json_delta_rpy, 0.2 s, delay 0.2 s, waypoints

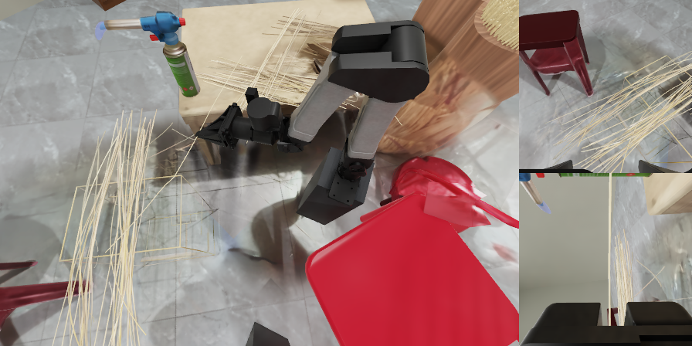R 410 -191 114, 98 10 -17, -18 0 -98, 0. L 339 299 241, 76 -1 -65, -3 -100 -1, 74. Camera 141 29 608, 15 -35 -93, -91 -41 0

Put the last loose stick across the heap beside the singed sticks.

{"right": {"position": {"x": -6.0, "y": -44.6, "z": -2.7}, "rotation": {"roll": -1.2, "pitch": -0.3, "yaw": 2.7}}, "left": {"position": {"x": -0.2, "y": 0.0, "z": -0.6}, "rotation": {"roll": 0.0, "pitch": 0.1, "yaw": 0.0}}}
